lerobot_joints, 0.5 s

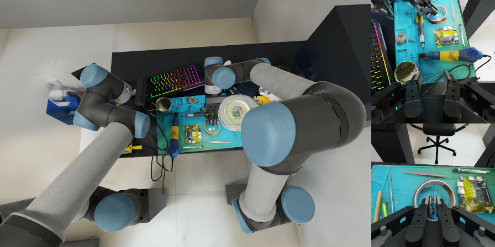R joints -170 -62 103 -88 -84 184, 369 -79 47, -68 -1 -73, -5 100 3, 11. L joints -200 -97 130 -131 -116 73, 392 198 176, -4 -46 -89, -100 8 0, 40. Camera 75 56 898, 32 0 -95, -5 -100 -2
{"right_j1.pos": -169.6, "right_j2.pos": -62.1, "right_j3.pos": 102.6, "right_j4.pos": -87.8, "right_j5.pos": -83.6, "right_j6.pos": 184.3, "right_grip.pos": 13, "left_j1.pos": -199.6, "left_j2.pos": -96.7, "left_j3.pos": 129.9, "left_j4.pos": -130.8, "left_j5.pos": -116.3, "left_j6.pos": 73.5, "left_grip.pos": 47}

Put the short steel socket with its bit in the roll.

{"right_j1.pos": -169.2, "right_j2.pos": -61.5, "right_j3.pos": 104.1, "right_j4.pos": -89.6, "right_j5.pos": -83.6, "right_j6.pos": 184.3, "right_grip.pos": 0, "left_j1.pos": -199.6, "left_j2.pos": -96.7, "left_j3.pos": 129.9, "left_j4.pos": -130.8, "left_j5.pos": -116.3, "left_j6.pos": 73.5, "left_grip.pos": 47}
